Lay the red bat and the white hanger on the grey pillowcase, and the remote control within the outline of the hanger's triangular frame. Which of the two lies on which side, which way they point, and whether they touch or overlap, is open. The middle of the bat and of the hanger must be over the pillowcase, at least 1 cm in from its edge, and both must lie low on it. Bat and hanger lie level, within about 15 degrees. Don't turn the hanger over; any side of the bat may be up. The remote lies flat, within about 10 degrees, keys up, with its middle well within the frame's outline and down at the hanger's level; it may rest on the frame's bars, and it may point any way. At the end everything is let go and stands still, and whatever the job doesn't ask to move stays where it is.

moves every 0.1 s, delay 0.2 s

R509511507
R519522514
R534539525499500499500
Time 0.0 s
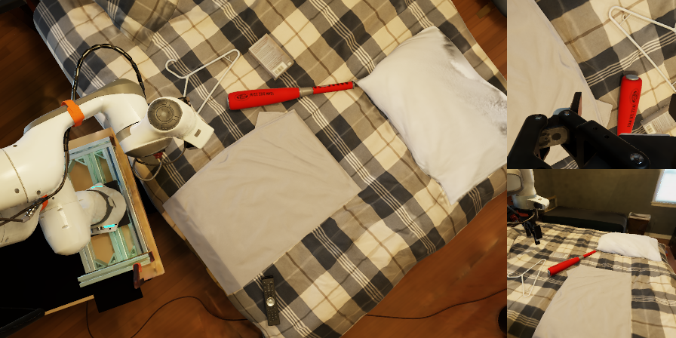C586 R458773305499599514484486598087e363668241

R545552534
R554562541497501499500
R560567544497502499500
R563569546497502498500
R564569547497502498500
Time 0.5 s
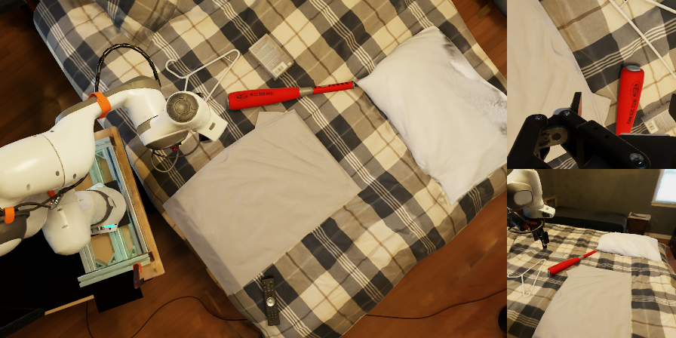C586 R468787312501599513483487598087e378668248

R564567548497502498500
R565566549497503498500
R566564549498503498500
R568564548498503497500
R570563548497503497500
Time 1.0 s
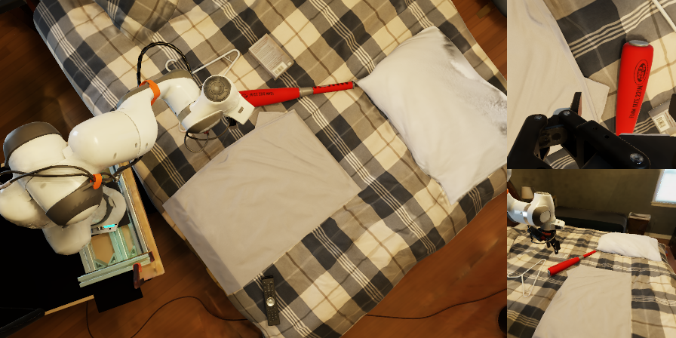C586 R490813329504600509484492598087e409682264

R570562548497502496500
R566556546498502497500
R562550542498502498500
R553540534497502499500
R547532528497502499500
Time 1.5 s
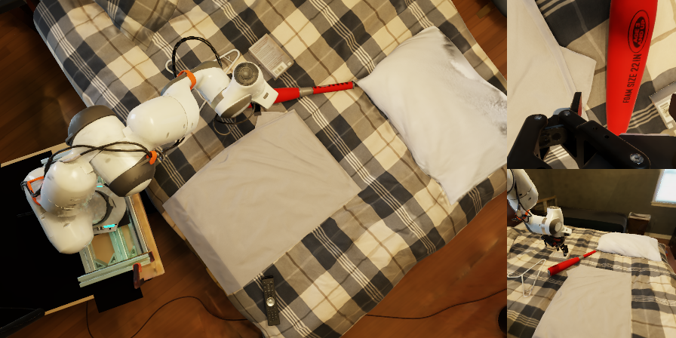C586 R509832343507599508485493599087e426702276

R533520518497502500500
R522511511
R513505505
R508501501
R505500499
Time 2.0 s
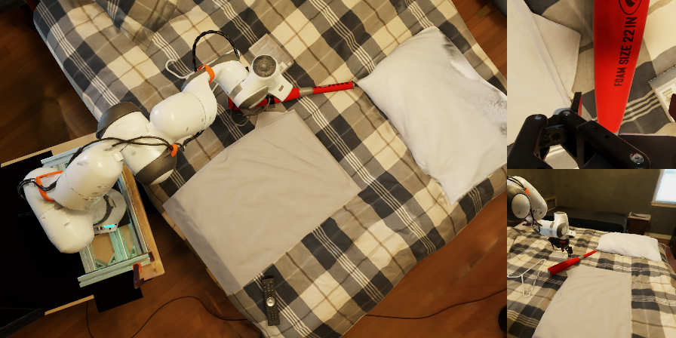C586 R521841351507599508485493599087e434719282

R503501498
R502501498
R501502499
hold
hold
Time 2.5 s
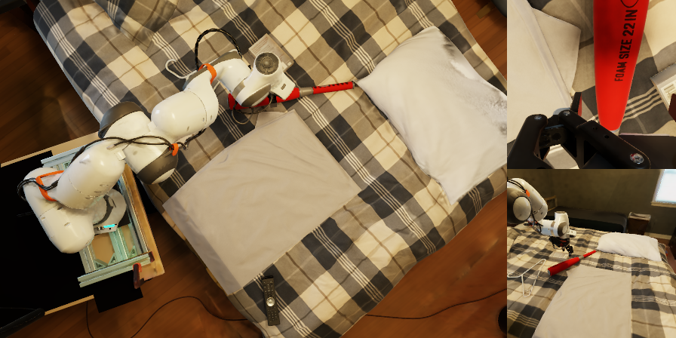C586 R522841352507600506486495599087e434721283

hold
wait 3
R501511501501500499500
R503522502502500498500
R505538504503500496500
R508550507504501495500
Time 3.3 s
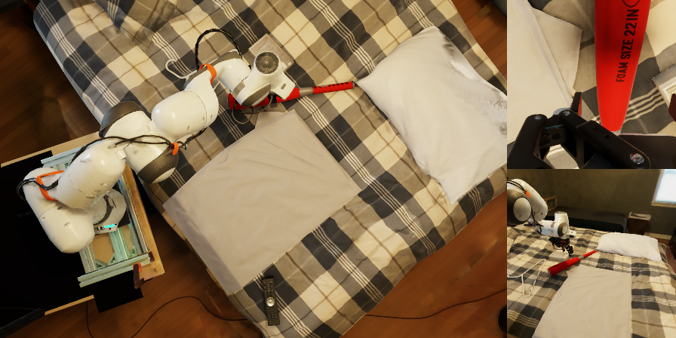C586 R522842351507600505487496599087e434723284

R510553508504501495500
R511552510503500496500
R512544510503500497500
R513536510502500497500
R513528509502500497500
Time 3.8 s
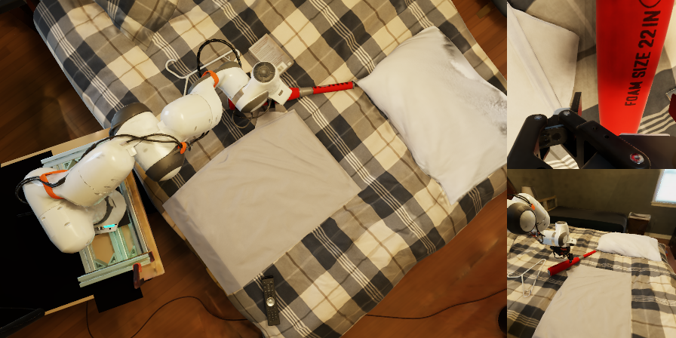C586 R523859352509599507487494599087e436733285

R512522509502500497500
R510516507502500497500
R508512506502500498500
R507507505
R506505504
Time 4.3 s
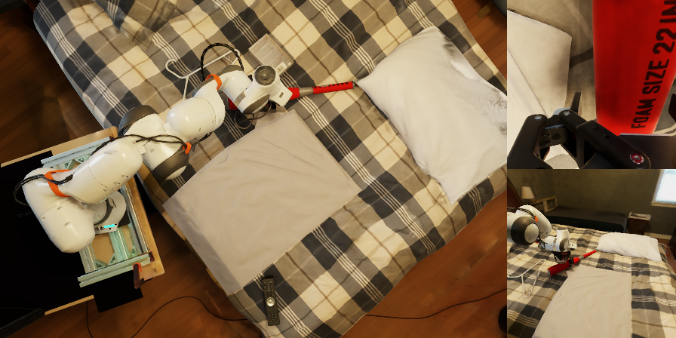C586 R524869354510599508487494599087e437743287

R505503503
R504502503
R503502502
R502502502
R501502501501500499460
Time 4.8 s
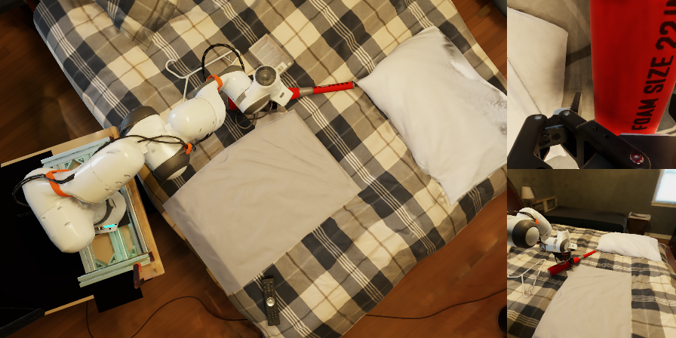C586 R526870354511599508487493599087e437746287

R501501501501500499460
R501501501501500499460
R501500501501500499460
R500493500500500500460
R500485500500500500460
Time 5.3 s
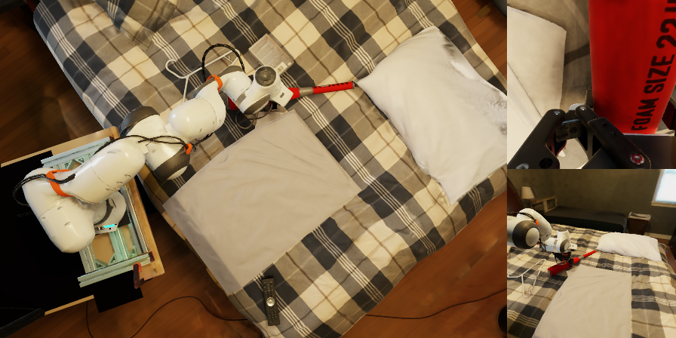C586 R526871355512599509487493599056e437747287

R499472500500500500460
R499458499500500500460
R498450498500500500460
R494447495
R490460493
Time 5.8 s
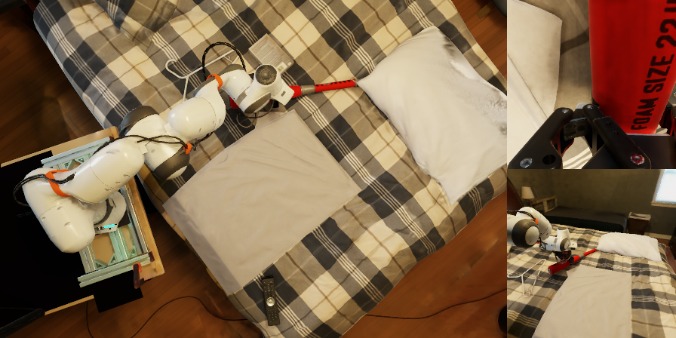C586 R528866356513599510487492599054e437745287

R487473490498500503490
R485485489498500504490
R486491489498500504490
R487492490498500504490
R489491491498500503490
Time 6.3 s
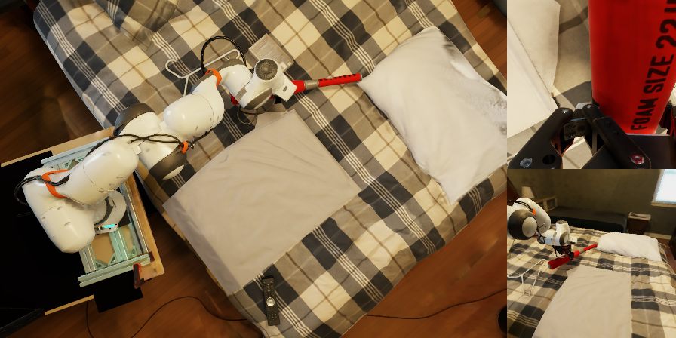C586 R529857357515598511487491599054e437737286

R490491492498500503490
R491493493499500503490
R492497495
R495501497
R497504499
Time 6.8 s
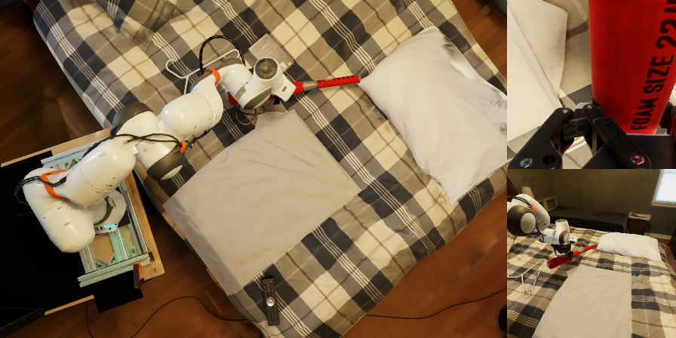C586 R527854355513599509487493599054e436734286

R499504501
R501503502
R503501503
R503501504
R503501504
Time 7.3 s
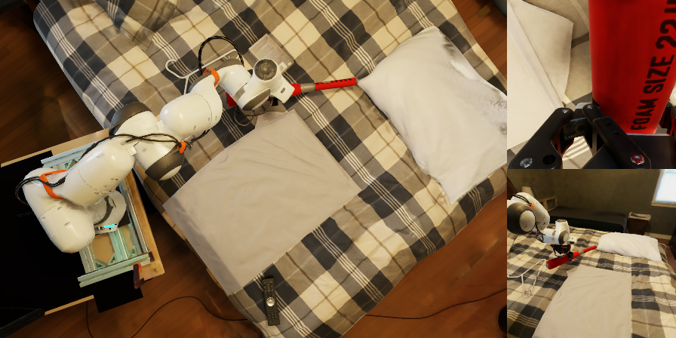C586 R525854354511599508488493599054e436732286

R503501504
R503501503
R503501503
R504501503
R504501503
R503501502
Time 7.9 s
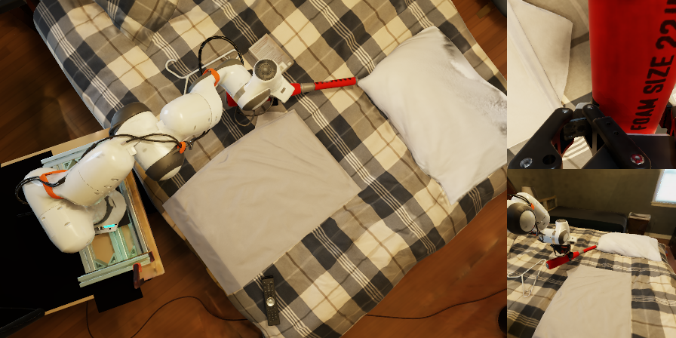C586 R525854354511599509487493599054e436732285

R502502502
R501503501
R501503501
R494500488
R487497474500499500490
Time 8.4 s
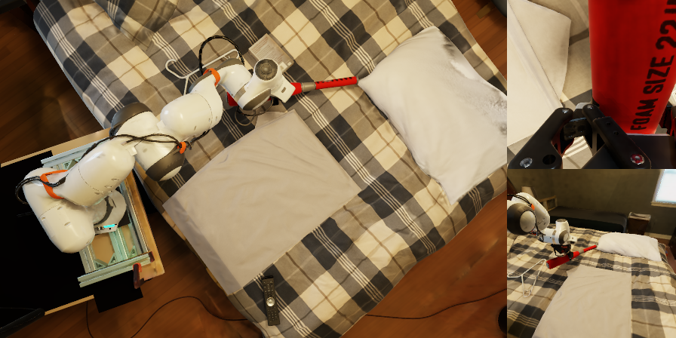C586 R526854354512599509487492599054e436732285

R474495451500494500490
R460491431499490501490
R447487415498485502490
R438483407497482502490
R433481404497479502490
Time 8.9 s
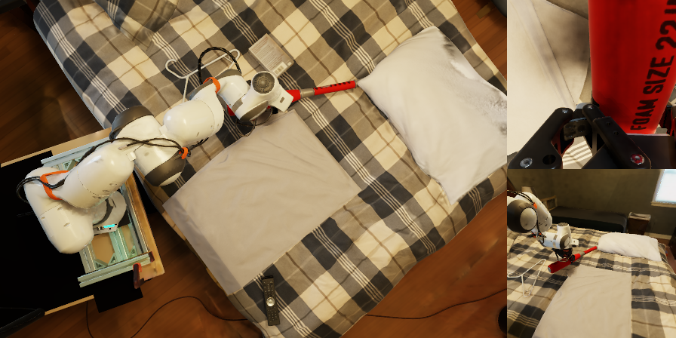C586 R523857342513598512480490597054e438725279

R430481403497478501490
R428481404498477501490
R429482405498477501490
R430483408498479500490
R432483410498480500490
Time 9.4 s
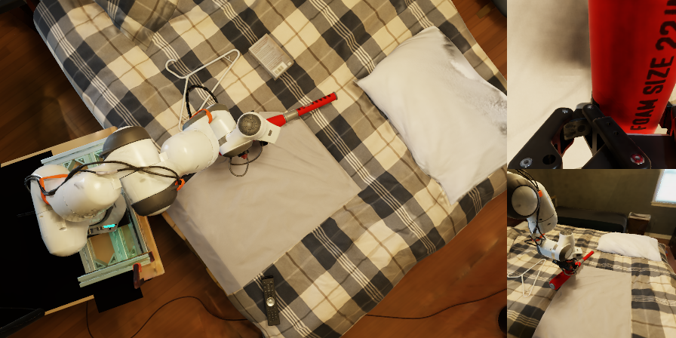C586 R507857310508599514456491589054e438709261

R437486418498485500490
R441489426498489500490
R451500443498493500490
R459509458499496500490
R470515476
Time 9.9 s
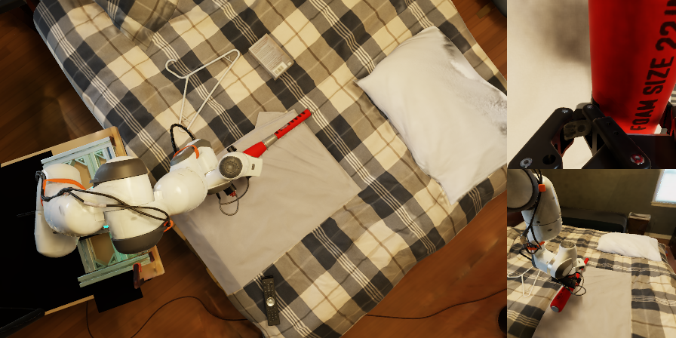C586 R491857281506599515441491580054e436701244

R479518487
R486515494
R489512496
R492507497
R495504497
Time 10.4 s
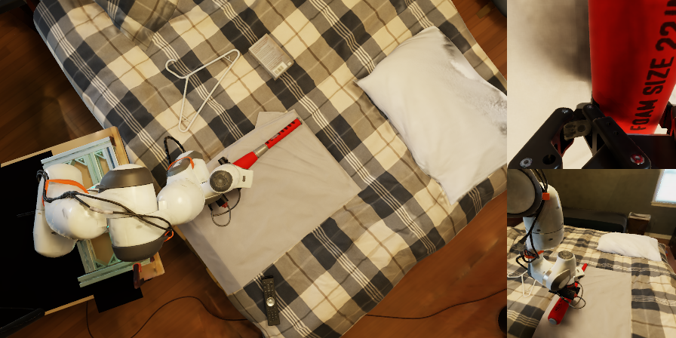C586 R485863275505599516441490580054e437702240

R496501496
R496501496
R496500495
R495500495
R495500495498499500533
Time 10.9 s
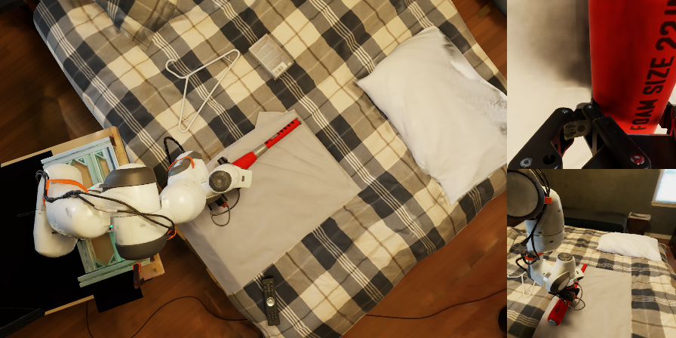C586 R485865276506599516440490580054e438704241

R495500495498499500533
R495499496498499500533
R495499498499500500525
R496498499499501500516
R496498500500501500507
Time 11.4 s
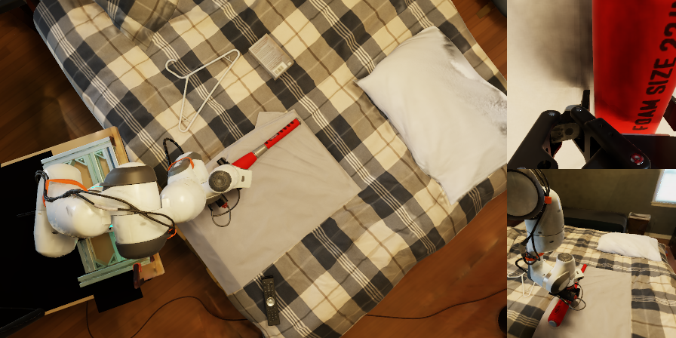C586 R485865275506599515438492578080e439704242

R496497500
R496497499
R497497499
R499497499
R500497499
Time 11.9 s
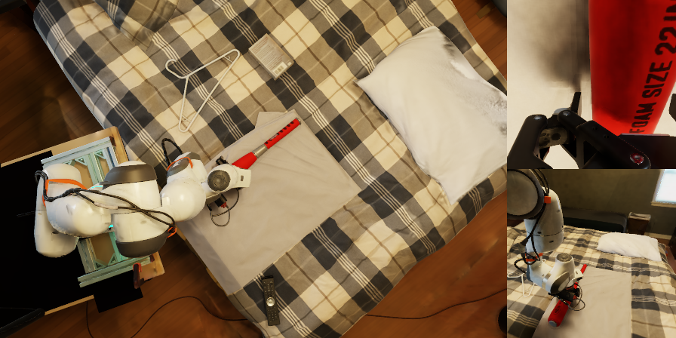C586 R484866275506599515439492579087e438704242

R500497499
R500498499
hold
hold
hold
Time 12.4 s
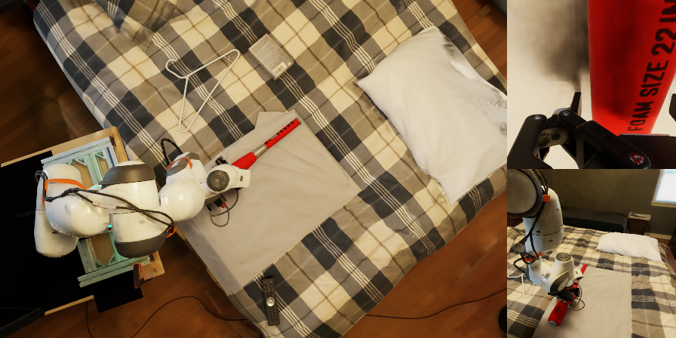C586 R484865275506599514439492579087e438703242

hold
R499486498
R498472496
R496448496
R492429495
R486431517497496502487
R480440538495493502487
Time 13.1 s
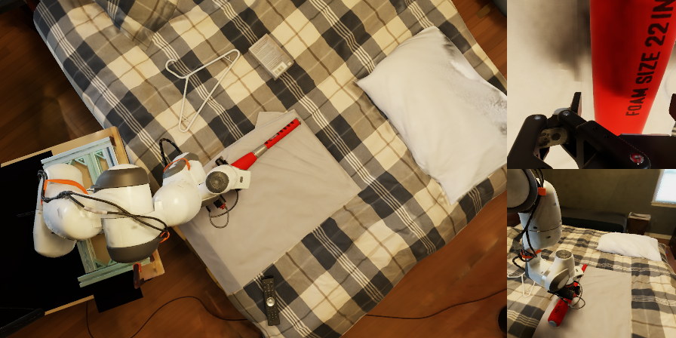C586 R484855274507599516440491579087e433697241

R475462563494491502480
R474480581494490502490
R475492588494490503481
R480499587494490503490
R487501585494490502481
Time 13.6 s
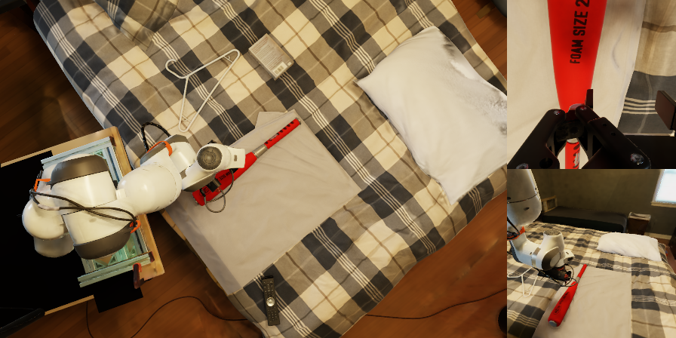C586 R476840295504599511432495573064e421685248

R493502584494490501490
R494506586494489501481
R493510588494489502490
R493517588495490502484
R493523588495491502492
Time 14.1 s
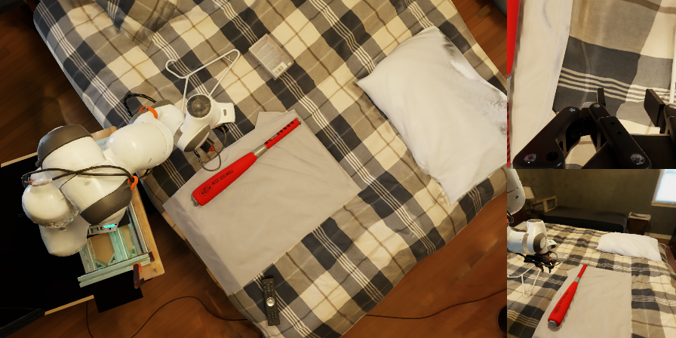C586 R468838322502600505423498564040e418686262

R495529581496494502493
R496532574497496502500
R498532562498498502500
R500530552
R502524536
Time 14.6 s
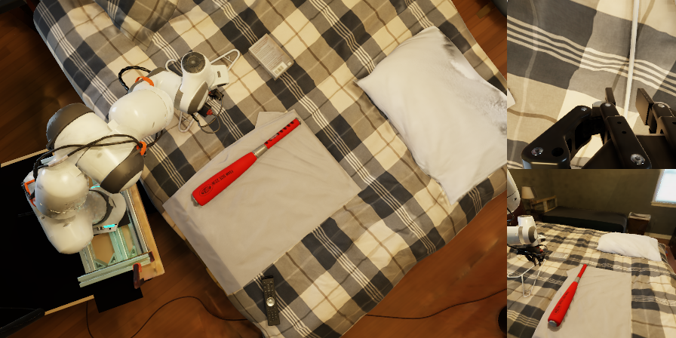C586 R463841349501600501417500556028e420694276

R504518523
R504514514
R504511509
R502510508
R500510508
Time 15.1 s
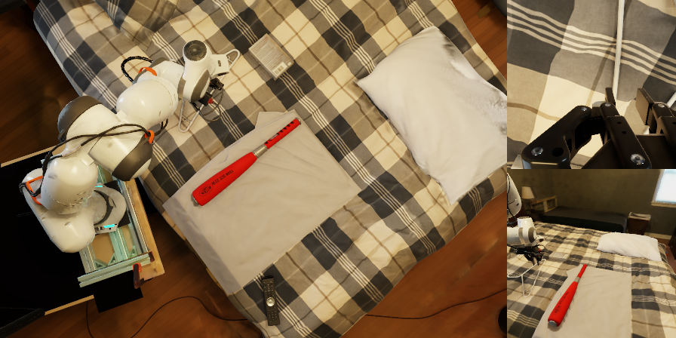C586 R463845358500600500417500555028e422701282

R499509508
R499507506
R500504504
hold
hold
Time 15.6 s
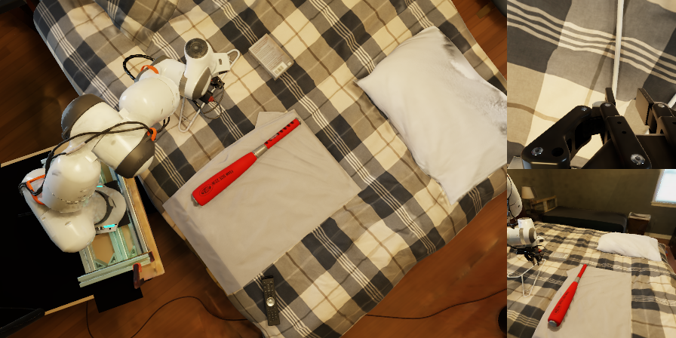C586 R463848360499600499417500555028e422703284

R500498498
R499498498
R498498498
R498498498
R498498498
R498498498
R498498498
R498498498
R497510498
R495523498
R495536498
R495547500
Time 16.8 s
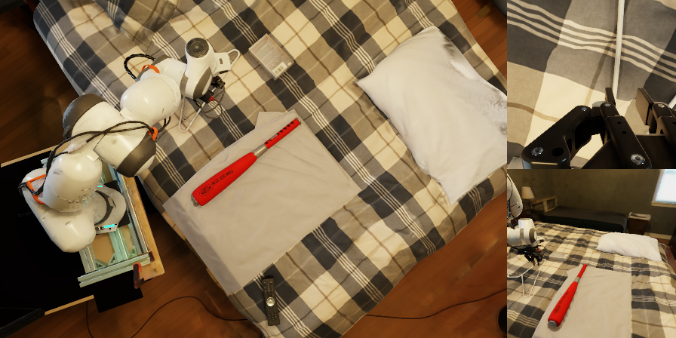C586 R463849360499600499417500555028e423706285

R498549503
R501547506
R505539509
R507533511502500498500
R508526511502500497500
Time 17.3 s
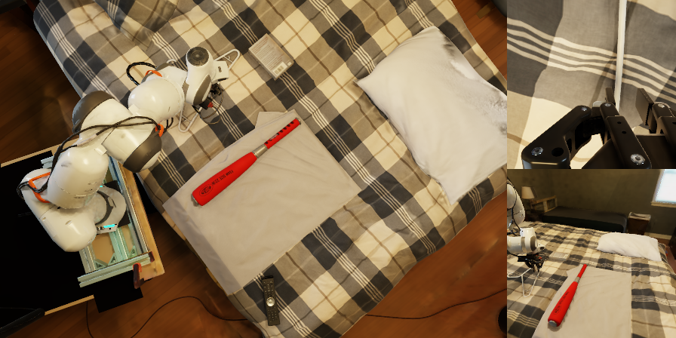C586 R460863357497600497417499556028e425712289

R507521511502500497500
R507518510502500497500
R506516509502499498500
R506514508502499498500
R506513508502499498500
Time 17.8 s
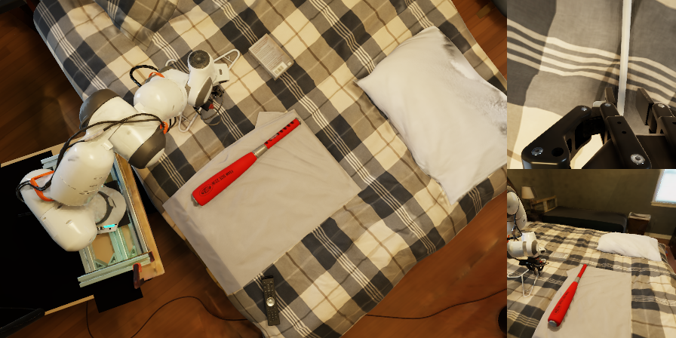C586 R460868358498600497418500557028e426716291

R506511508502499498500
R505510508502499498500
R505509508502499498500
R505509507502499498500
R505508507502499498500
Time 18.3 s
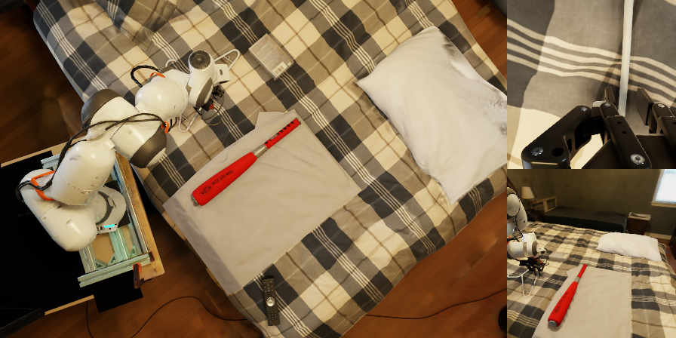C586 R461869358498600498418499557028e426718291

R504508506
R503506504
R502503503
hold
hold
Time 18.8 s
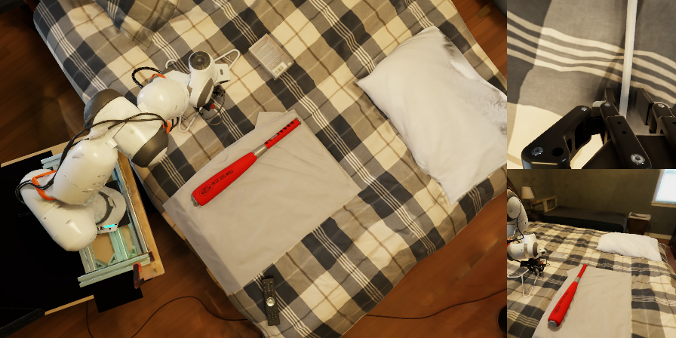C586 R462871360499600499417500556028e427720292

hold
hold
hold
R499501498
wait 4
R499500498500500500472
R499500498500500500472
R499500498500500500476
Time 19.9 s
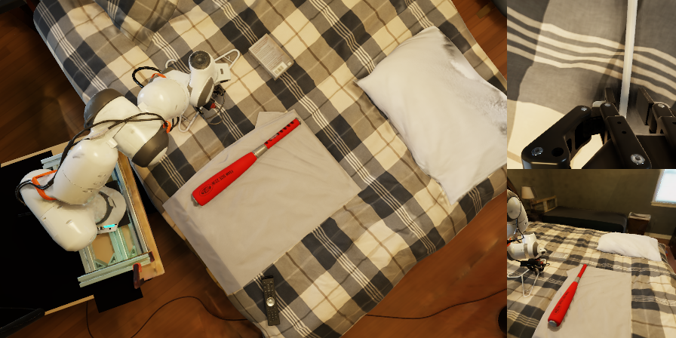C586 R462871360500600500417500556026e427720292

R499498497500500500485
R499498497500500500492
R499498497500500500492
R499491497500500500492
R499484497
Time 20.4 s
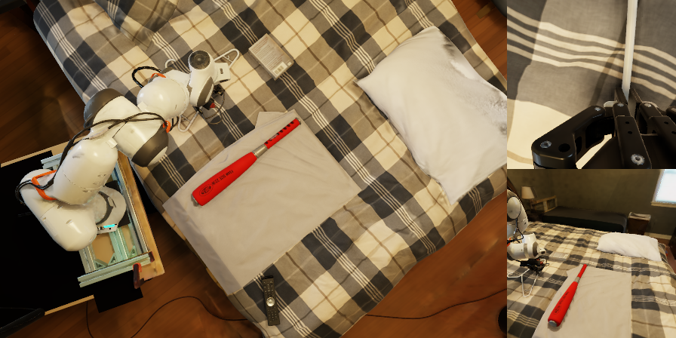C586 R462871361500600500417500556008e426720292

R499472497
R499459496
R498450496
R496446494
R493456492
R491468491498500503492
R490479491498500503492
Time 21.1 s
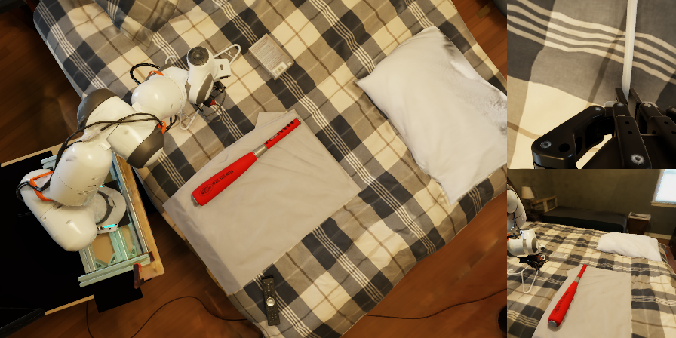C586 R464862362502600501417501556008e425715291

R490485492499500504492
R490487494499500504492
R491486495499501504492
R494486496
R496489497
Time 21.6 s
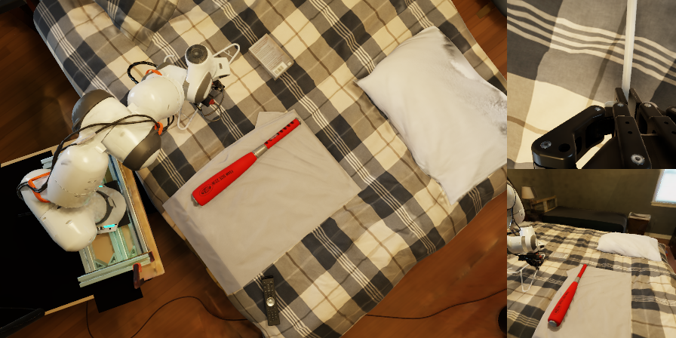C586 R463859361501600500417501556008e424711289

R498493498
R499498499
hold
R500503500
R501503501
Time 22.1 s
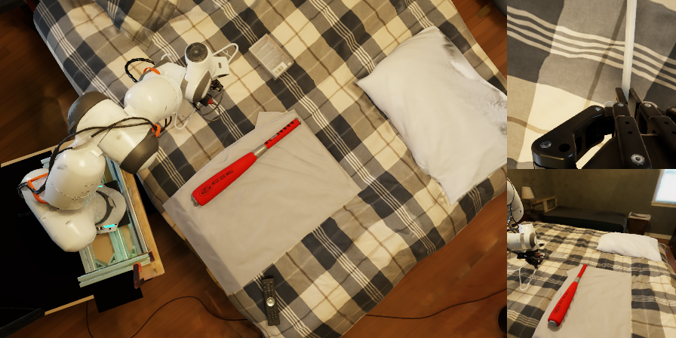C586 R462855360499600499417500556008e424708287

R502503502
R502502502
R502502502
R502502502
R502502502
R502502502
R507493493
R511484484
R520470466
R525457451
R529458434500501499492
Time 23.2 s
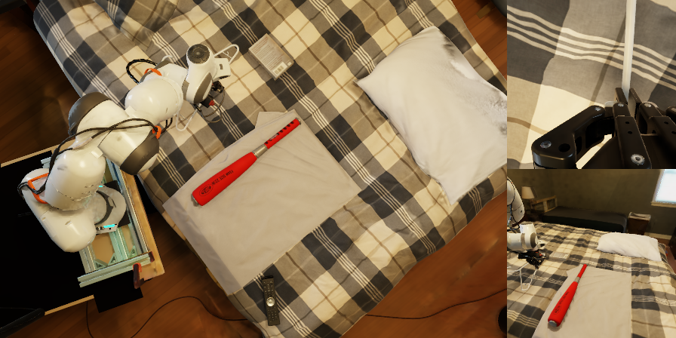C586 R464854358499600499417499556008e424707285

R530464422499502499492
R529476416499503500492
R528485416500503500492
R528491418500503500493
R530493421501503499492
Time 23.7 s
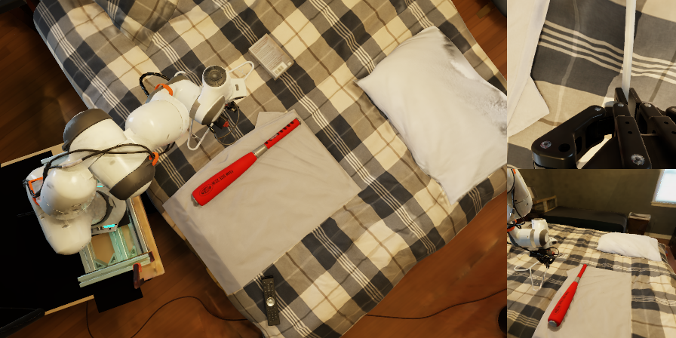C586 R479844334499600499419500559008e426697272

R532493423501503499492
R533493424501503499492
R534493424501503498492
R535493424501503498492
R536493425501504498492
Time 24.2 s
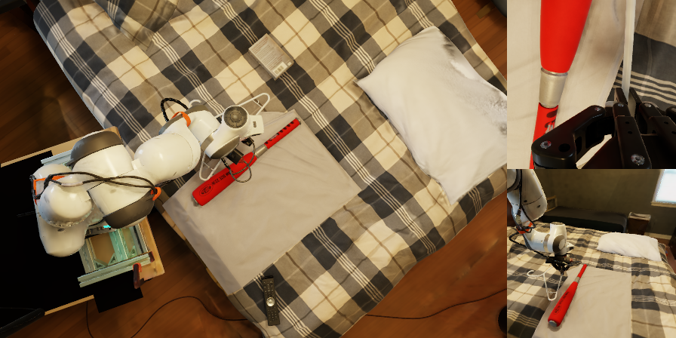C586 R494844301498600499422499563008e429694256

R536493426500504498492
R539493427500503498492
R541494428500503498492
R543495428500503499492
R544498427500503500492
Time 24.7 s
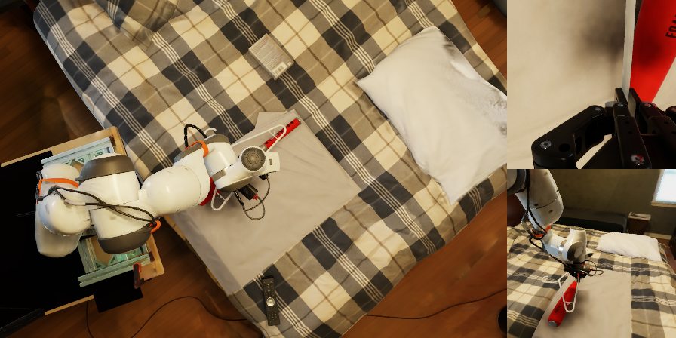C586 R507843270499600500425500567008e431695243

R545501427500503500492
R546504428500503500492
R546505428
R547506428500502501492
R547511430
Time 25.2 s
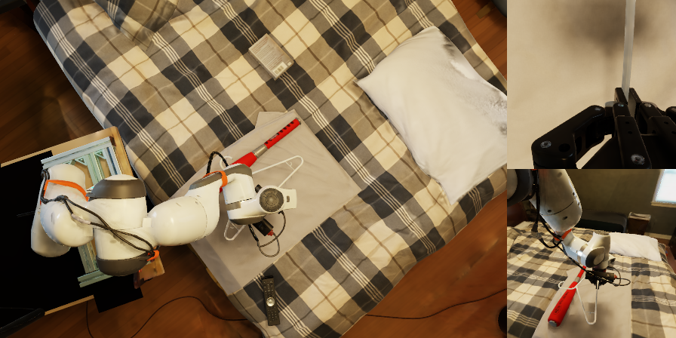C586 R520841244500600500428500570008e433698233

R547517431
R539534448
R531550463
R521558482
R515559495
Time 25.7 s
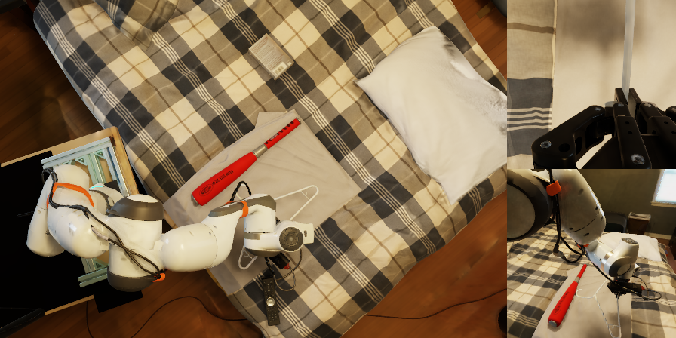C586 R534846216500600500430500571008e439709223

R513548500
R514537500
R514524498
R513516497498499498493
R512511497498499498493
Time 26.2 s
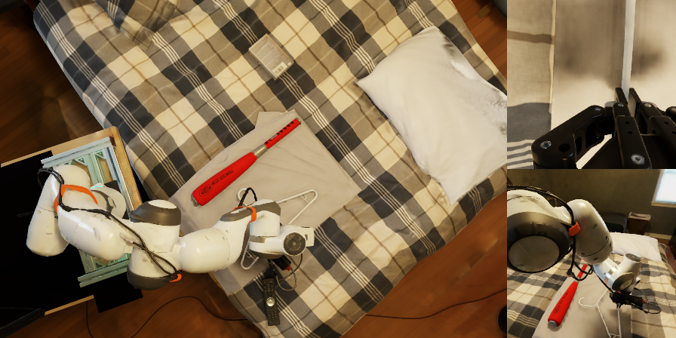C586 R534862216497600502430497571008e445722220

R510508497497499498493
R509507498497500498493
R508506498497500498493
R507505498498500498493
R507505498498500498493
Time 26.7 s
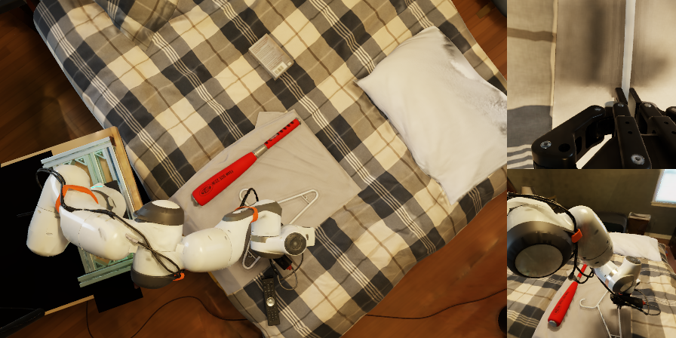C586 R536865215498600502430497571008e446725220

R507505498498500498521
R506505498498500499521
R504504499498500499519
R503502500499500499510
hold
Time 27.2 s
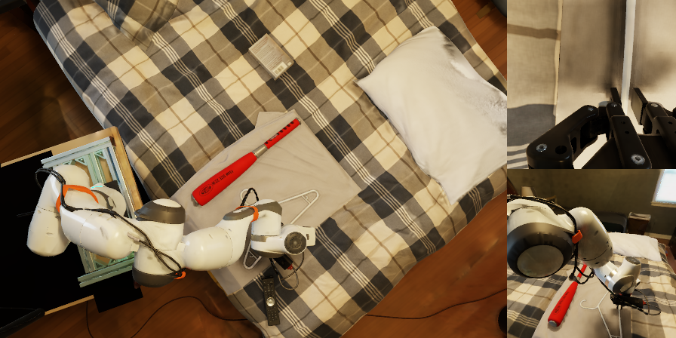C586 R537866215499600500429499571027e446726221

hold
R499499498
R499499499
hold
hold
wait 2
